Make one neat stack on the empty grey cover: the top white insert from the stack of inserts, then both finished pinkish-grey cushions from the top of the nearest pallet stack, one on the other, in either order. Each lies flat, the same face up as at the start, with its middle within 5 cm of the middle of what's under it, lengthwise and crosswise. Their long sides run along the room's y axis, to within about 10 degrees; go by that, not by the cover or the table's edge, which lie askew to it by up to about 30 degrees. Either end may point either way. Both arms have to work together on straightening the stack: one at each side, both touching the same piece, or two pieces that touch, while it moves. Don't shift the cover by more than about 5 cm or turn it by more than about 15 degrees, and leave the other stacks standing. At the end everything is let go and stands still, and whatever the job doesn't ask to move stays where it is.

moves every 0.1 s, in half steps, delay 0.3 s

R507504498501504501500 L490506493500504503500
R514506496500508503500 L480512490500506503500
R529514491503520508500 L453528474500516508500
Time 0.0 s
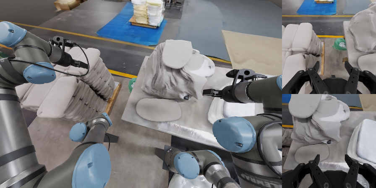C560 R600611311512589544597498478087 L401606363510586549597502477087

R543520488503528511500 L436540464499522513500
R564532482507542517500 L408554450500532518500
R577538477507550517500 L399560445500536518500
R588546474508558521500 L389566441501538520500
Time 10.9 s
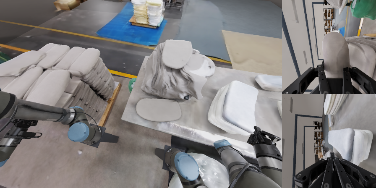C560 R668634272551526582487597478000 L301652304511500599500600500050

R509500511496498499514
R517500523490496496500
R537498552475488489514
R554496572464482484500
R574494598451476477515
R581496610443474476515
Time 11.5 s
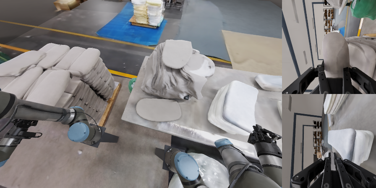C560 R671635275550530581489595471014 L302653304511500599500600500050

R585496618440470474528
R587500618442470475517
R586504617446470476525
R587510618451470477514
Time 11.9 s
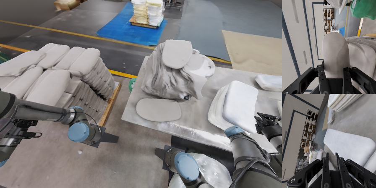C560 R687634298542553574513577437035 L302652304511500599500600500050

R585514618455470478520
R586520620456468480510
R582524619461468484516
R583528620465466485508
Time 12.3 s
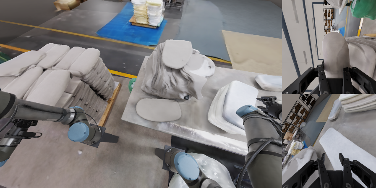C560 R703636319537569562537550422059 L302652304511500599500600500050

R582534619469468486511
R582538619471466487505
R580540617472466489509
R580538617472466489505
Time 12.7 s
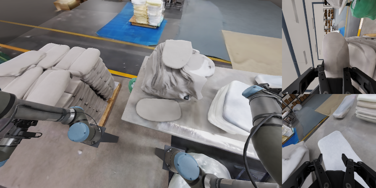C560 R718641341533579553557528423072 L302652304511500599500600500050

R579540619472466489510
R579540619472466489506
R568552601475472491507
R557564583480478493500
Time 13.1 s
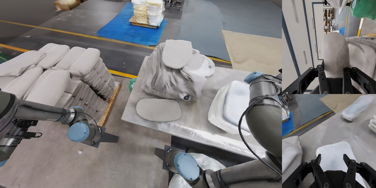C560 R731647360528584546572512432080 L302652304511500599500600500050

R537580552486488498500
R523586534492494500500
R505576507
R496562496499500501500
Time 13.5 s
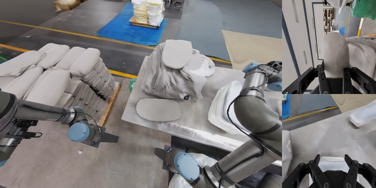C560 R743659377526589538582500443087 L302652304511500599500600500050

R485536478
R481512473
R481496470
R484496475
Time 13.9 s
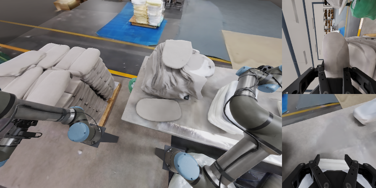C560 R742670377525590536582500443087 L302652304511500599500600500050

R492496485
R498498493
hold
hold
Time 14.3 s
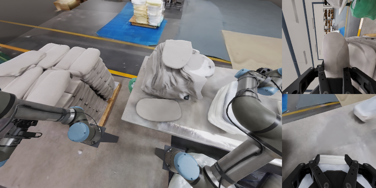C560 R739669372525590536582500443087 L302652304511500599500600500050

hold
R494498489
R486498480
R478498470
R475498465
R474496460
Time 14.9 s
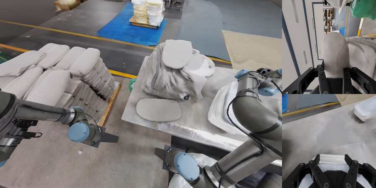C560 R738669370525590536582500443087 L302652304511500599500600500050

R474496460
R478496467
R483496474
R491482486
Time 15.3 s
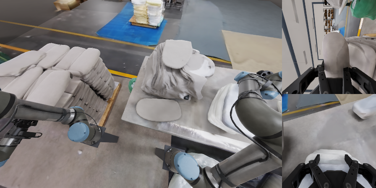C560 R733669363525590536582500443087 L302652304511500599500600500050

R498468496
R500434500
R500408500
R488400481502510504500
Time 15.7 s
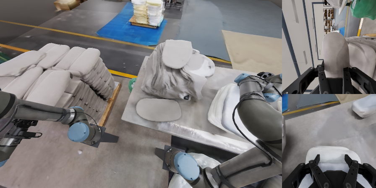C560 R731667360525590536582500443087 L302652304511500599500600500050

R475414462506520508500
R451434426511538515500
R434450403514550520500
R424458387515558522500
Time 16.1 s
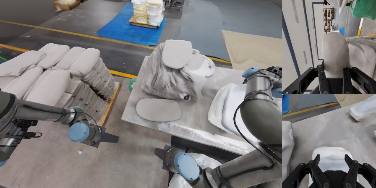C560 R729650357525590536579503439087 L302652304511500599500600500050

R423458385517558523500
R421462384517558523500
R421462384517558523500
R421474381514556523500
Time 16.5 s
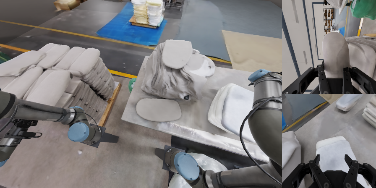C560 R716642338525590536553518417087 L302652304511500599500600500050

R420482380514556523500
R418498381513554522500
R418506381513554522500
R420520383511550521500
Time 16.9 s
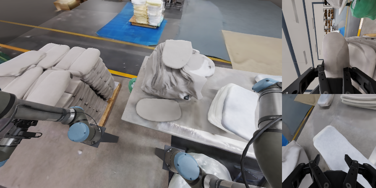C560 R701637316524590536517532407087 L302652304511500599500600500050

R420530383510548519500
R420542386508546518500
R421546387508544518500
R431542401508538515500
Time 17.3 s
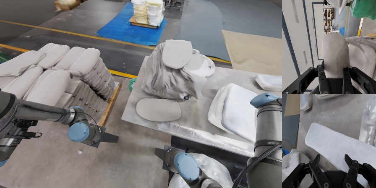C560 R686640294524591534481539410087 L302652304511500599500600500050

R438538413506534514500
R457526440505524510500
R472518459503516508500
R489508482502506504500
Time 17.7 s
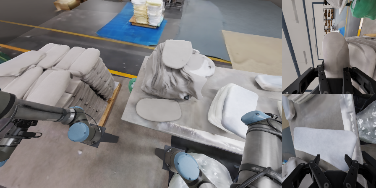C560 R672649274523592532453539421087 L302652304511500599500600500050

R495504493
hold
hold
R499512499505502497500
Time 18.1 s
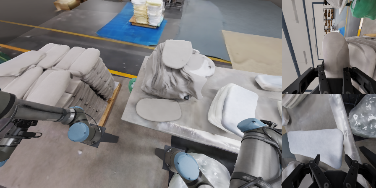C560 R669650270522592532448539424087 L302652304511500599500600500050

R497524497508502494500
R497550495520502486500
R497568495527500481500
R498574496535500475500
R500566500538500472500
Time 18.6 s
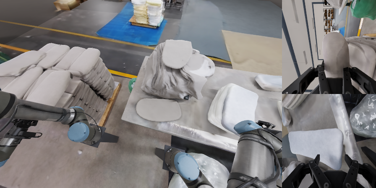C560 R669654270526589537449545427087 L302652304511500599500600500050

R502542504542500471500
R503526508542500471500
R508510512541500472500
R508508512540500474500
